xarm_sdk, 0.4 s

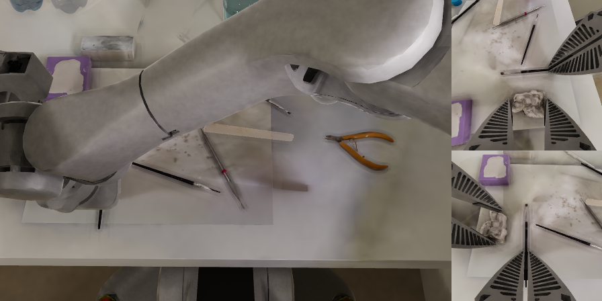R 434 187 20, 37 0 -93, 1 -100 0, 3. L 500 261 22, -3 -37 -93, -100 7 1, 67. Camera 12 -2 792, 55 1 -84, 1 -100 0
right.set_servo_cartesian([433.9, 187.3, 20.5, 179.9, -21.5, 0.6])
right.set_gripper_position(22)
left.set_servo_cartesian([499.5, 260.7, 22.1, 179.6, -21.6, -93.9])
left.set_gripper_position(474)

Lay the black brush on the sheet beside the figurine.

right.set_servo_cartesian([434.2, 188.0, 21.3, 180.2, -21.5, 0.0])
right.set_gripper_position(0)
left.set_servo_cartesian([501.6, 258.5, 23.2, 179.9, -21.8, -94.1])
left.set_gripper_position(396)
